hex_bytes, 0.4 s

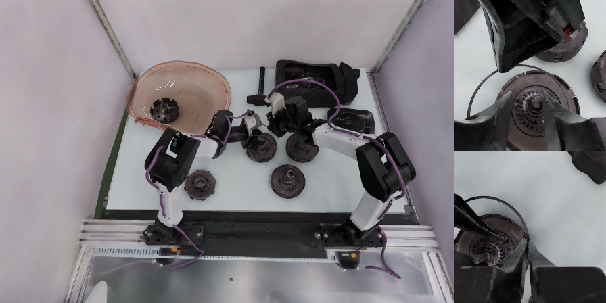R 117 856 552, -56 59 59, 73 0 69, 3. L 82 867 514, 93 28 24, 24 1 -97, 35. Camera 950, -5 88 46, 100 6 0

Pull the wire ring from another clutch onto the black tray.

7F97FA803800800800FFF93580F6558B56AA75C936
